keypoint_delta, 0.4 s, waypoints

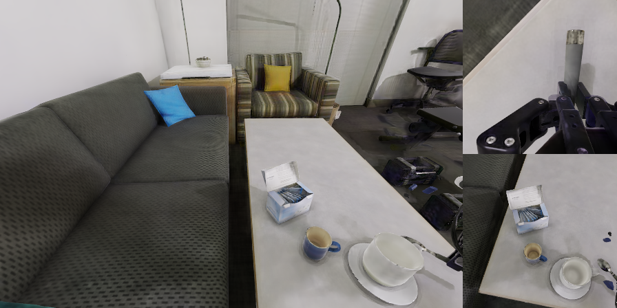R 519 460 225, 1 100 0, -72 1 -69, 14. Camera 511, -1 55 84, 100 2 0

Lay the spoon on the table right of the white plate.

R495531508491499491510499510
